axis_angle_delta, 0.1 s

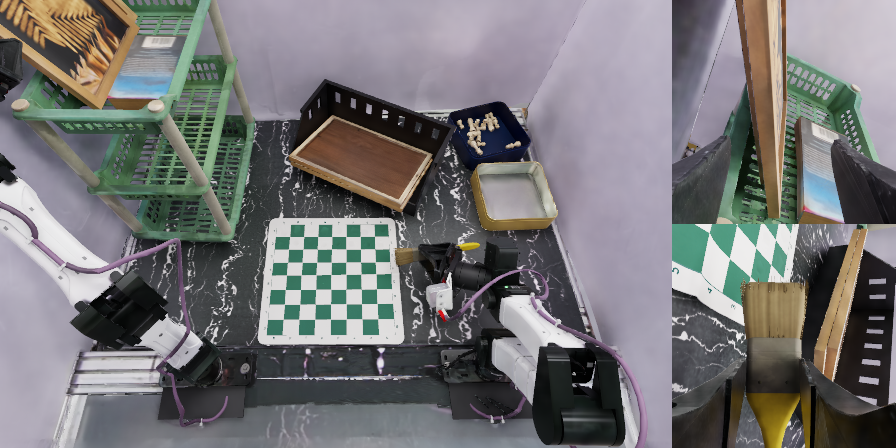R 229 -178 85, 37 87 -33, 44 14 89, 37. L 346 523 559, 98 9 17, 0 -89 46, 69. Camera -183 15 948, 50 1 -86, -1 -100 -2

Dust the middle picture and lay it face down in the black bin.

right position: 0.0 0.0 0.0; rotation: -0.56 -0.81 0.19 0.1; gripper: 0.0
left position: 0.7 0.8 -0.3; rotation: -0.79 0.61 0.05 0.6; gripper: 7.0
